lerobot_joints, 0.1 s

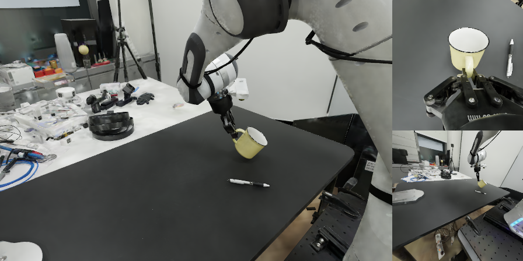R joints 24 38 -45 -113 5 132 -60, 523 -261 109, -25 -33 -91, -65 75 -10, 17. Camera 27 419 559, 63 -62 -47, -70 -72 0
{"j1.pos": 23.8, "j2.pos": 37.6, "j3.pos": -45.3, "j4.pos": -112.9, "j5.pos": 4.9, "j6.pos": 132.0, "j7.pos": -60.1, "grip.pos": 19}

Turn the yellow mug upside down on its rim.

{"j1.pos": 18.7, "j2.pos": 26.3, "j3.pos": -42.3, "j4.pos": -122.3, "j5.pos": 12.6, "j6.pos": 142.0, "j7.pos": -69.0, "grip.pos": 0}
